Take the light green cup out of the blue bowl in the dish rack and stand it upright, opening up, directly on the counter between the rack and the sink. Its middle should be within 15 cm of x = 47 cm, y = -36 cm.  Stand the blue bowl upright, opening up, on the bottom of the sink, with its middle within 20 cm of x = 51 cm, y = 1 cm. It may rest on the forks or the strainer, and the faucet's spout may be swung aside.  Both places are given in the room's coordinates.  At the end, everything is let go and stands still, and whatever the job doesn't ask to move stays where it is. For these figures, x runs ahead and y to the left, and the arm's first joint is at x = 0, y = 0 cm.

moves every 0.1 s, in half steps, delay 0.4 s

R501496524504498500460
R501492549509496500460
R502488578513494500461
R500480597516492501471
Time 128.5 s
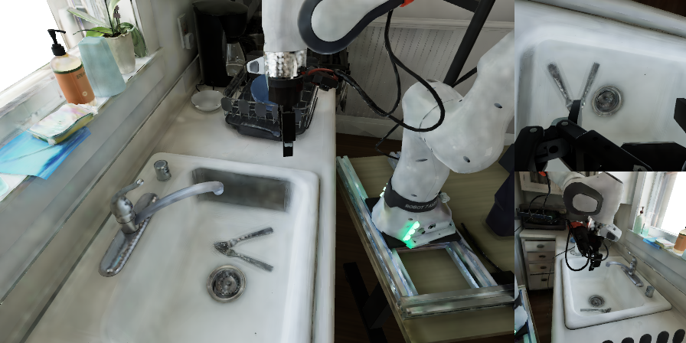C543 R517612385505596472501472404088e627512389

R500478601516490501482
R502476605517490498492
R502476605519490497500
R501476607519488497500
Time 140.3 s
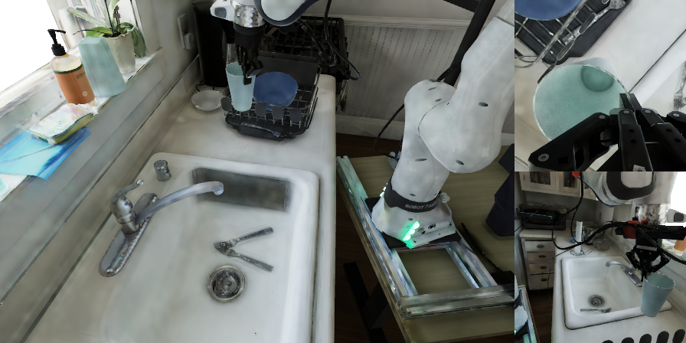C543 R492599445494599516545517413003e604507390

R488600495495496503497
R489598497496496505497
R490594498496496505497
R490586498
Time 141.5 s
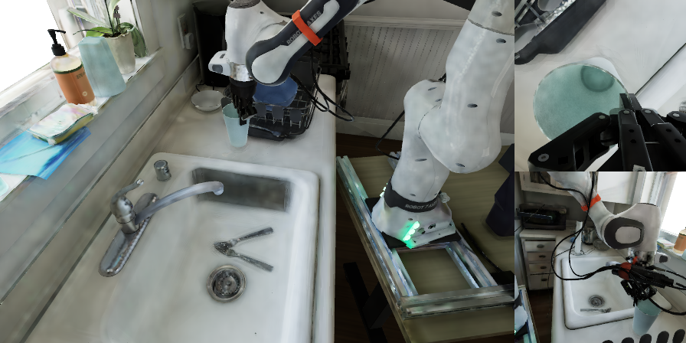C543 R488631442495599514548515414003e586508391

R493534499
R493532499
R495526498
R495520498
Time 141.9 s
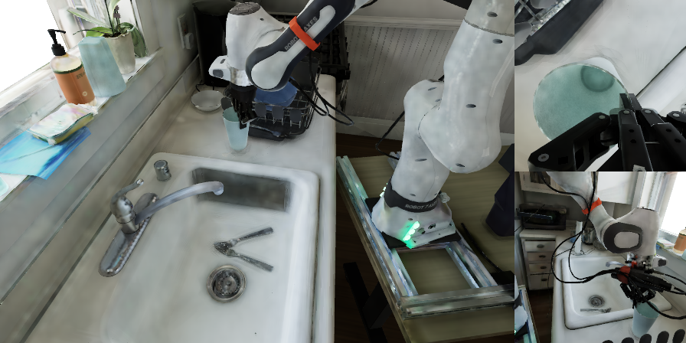C543 R488634442494599514548515414003e583509391

R495514498
R495512498
R495512498
R496512500
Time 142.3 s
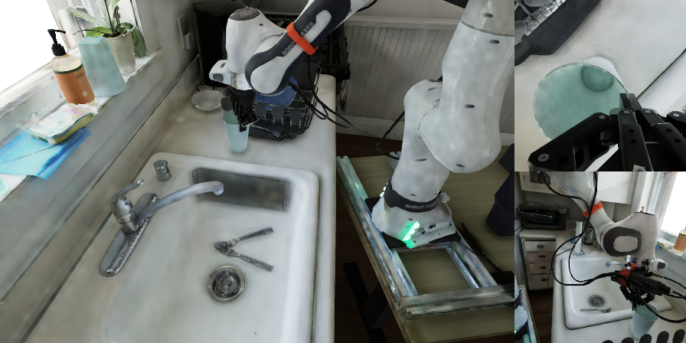C543 R488636442494599514548515414003e581509391

R497510499
R499510498
R499510498
R499510498
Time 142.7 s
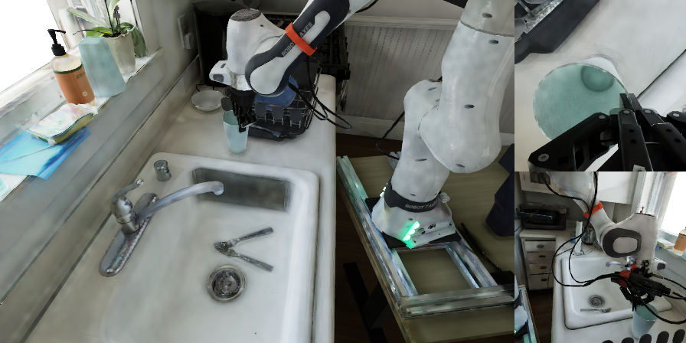C543 R487637442493599513549515414003e581509391

R498510496
R498506496500500500540
R500502496502500499540
R501500497501500497538
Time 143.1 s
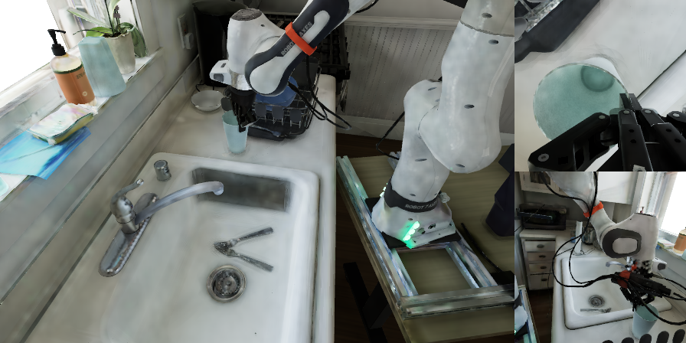C543 R487637443493599513549515414003e581509391

R500496500500500500529
R502466499500502500519
R504438495500502500510
R514402497502498499500
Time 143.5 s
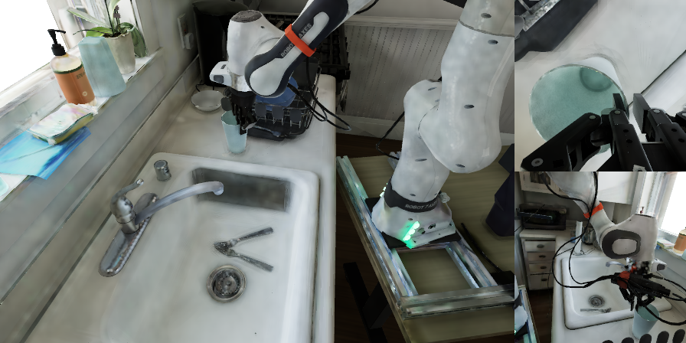C543 R487638442493599513549515414021e581509391

R530370501504494498500
R552376518507488496500
R572394535512482496500
R568428537512486496500
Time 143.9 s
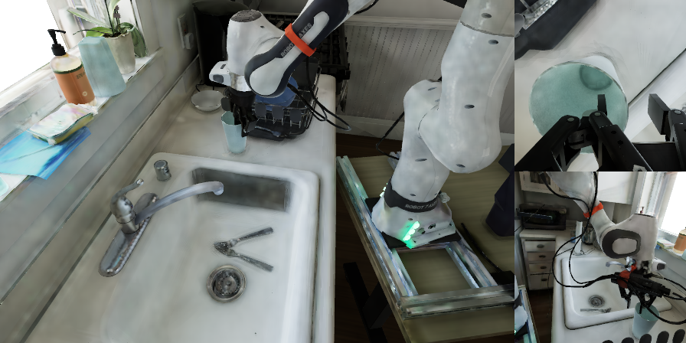C543 R487636442492599513550515415045e582509391

R580456546511482494500
R586474553512478494500
R575482545512480494500
R578480550513478495500
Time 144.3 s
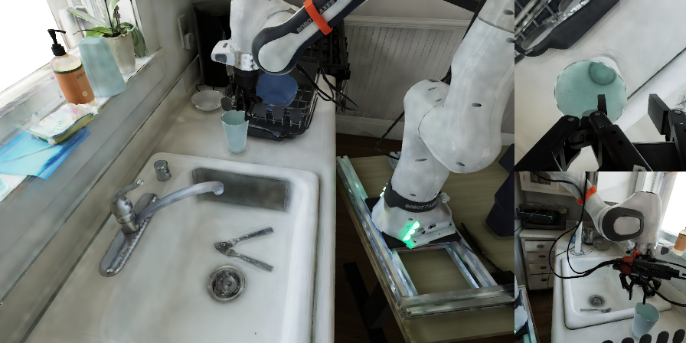C543 R490622444492598516555518419045e594508391

R578478552514476497500
R566478545512478498500
R571478551513478500500
R573478555515474499500
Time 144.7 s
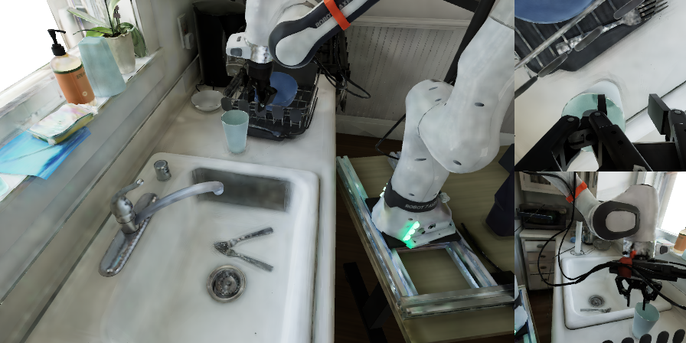C543 R499620451492598520564520426045e602507391

R565478547513478500500
R569478550513478500500
R573476555515476499500
R562478547513478500500
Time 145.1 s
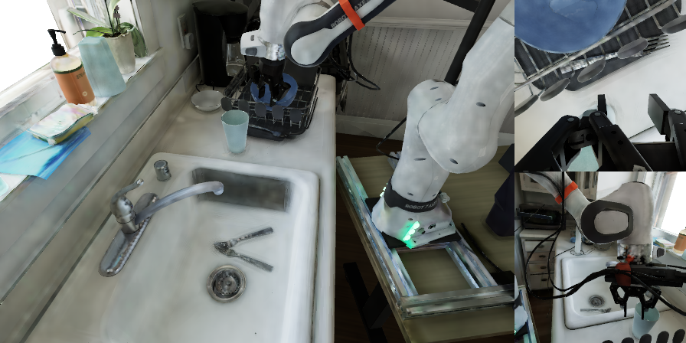C543 R508620458492597524572522435045e608508391

R569478550514478502500
R569478550516476501500
R562478547513480500500
R560478543513482500500
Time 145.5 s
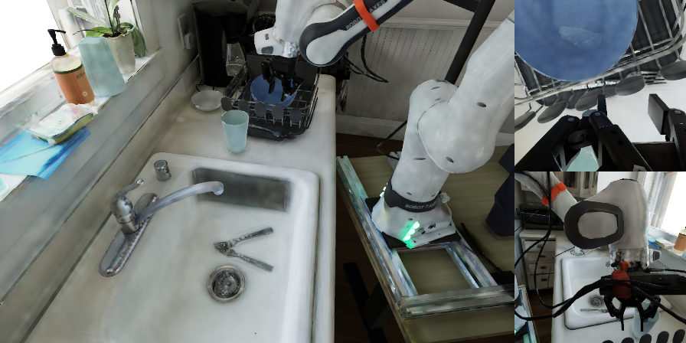C543 R516619466491596528580524445045e614509391

R553478538512484501500
R547480534512484501500
R542482530510488502500
R538482525509490500500
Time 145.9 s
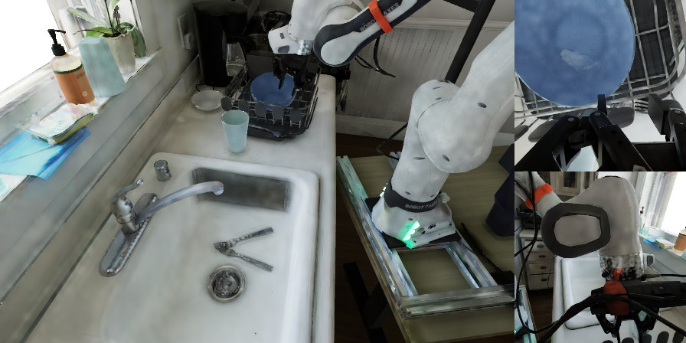C543 R524619473488594532586526455045e620510390

R530482518507494501500
R527482518507494501500
R525482518507494501500
R529482521509494500500
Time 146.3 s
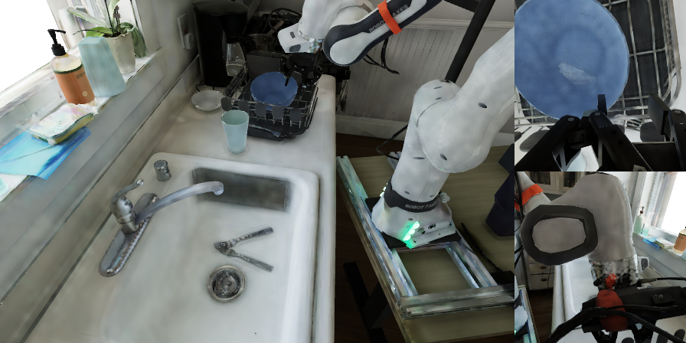C543 R530618477486593534589527463045e624511389

R531482520509494500500
R528482519507496501500
R523482515505498502500
R519482510
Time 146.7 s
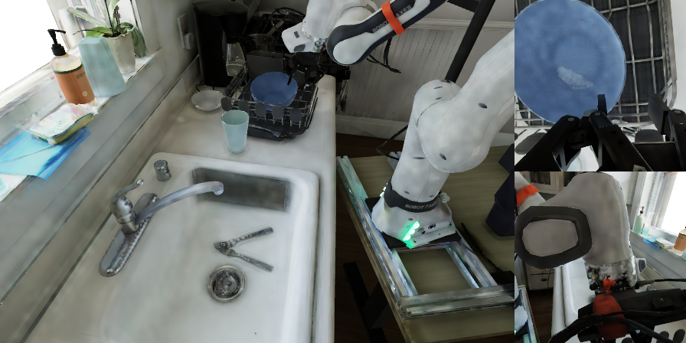C543 R531618479485593535590527466045e625511389

R518482509
R515484508
R515484508
R514486506
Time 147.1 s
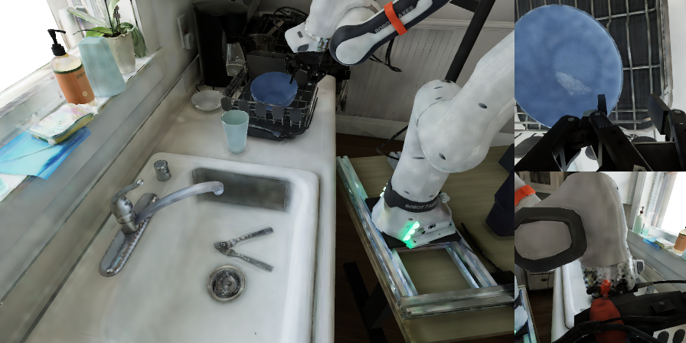C543 R533618480485592535591527469045e626512389

R510490502
R506494499
hold
hold
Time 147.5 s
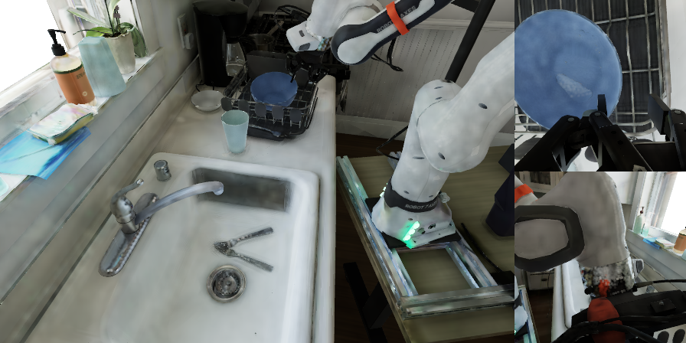C543 R534617481484592537591528469045e627512388

hold
hold
hold
R497524511
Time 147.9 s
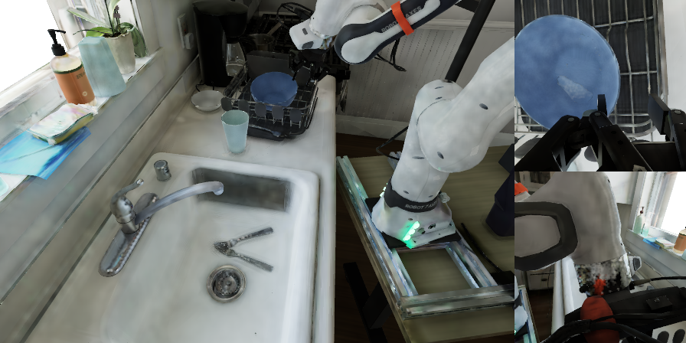C543 R535615481483591537591529470045e629513387

R491544518496502497500
R486570530495502498500
R478590541493502499500
R476574537493500499500
R477562539
R476546541499500498500
R478534541
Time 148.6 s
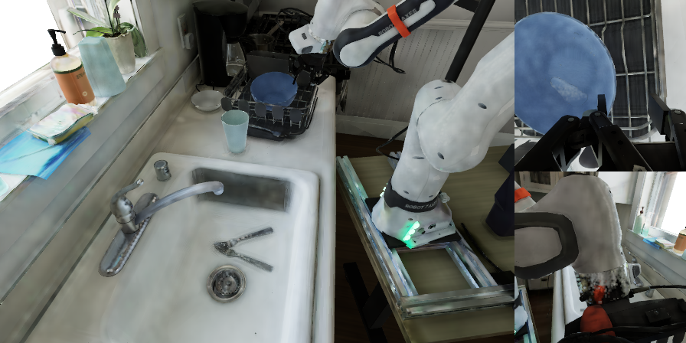C543 R536621482484592536591528469045e625512389

R483528536
R484516531
R487508527
R487502523503500501460
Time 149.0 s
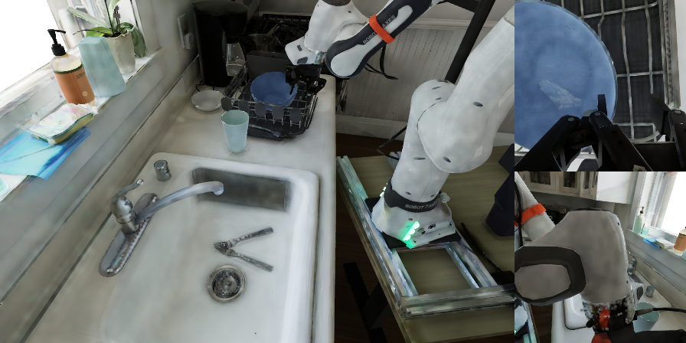C543 R534630484485593532591526467045e615510395

R489498522502500504460
R490498519502500504460
R490498519502500504469
R490498516503500501479
